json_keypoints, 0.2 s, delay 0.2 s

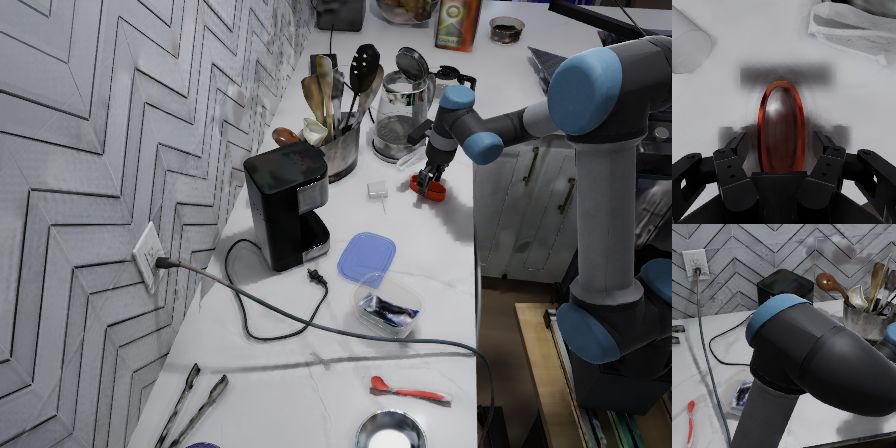R 438 -423 33, 11 -7 -99, -50 -87 0, 62. Camera 500 686 976, 12 -69 -71, -99 -17 -1
{"arm": {"points": [424.2, -414.6, 151.6, 458.4, -387.2, 32.6, 417.6, -458.6, 32.8]}}

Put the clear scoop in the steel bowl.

{"arm": {"points": [423.6, -415.3, 197.8, 455.6, -392.0, 78.8, 419.3, -455.5, 79.0]}}
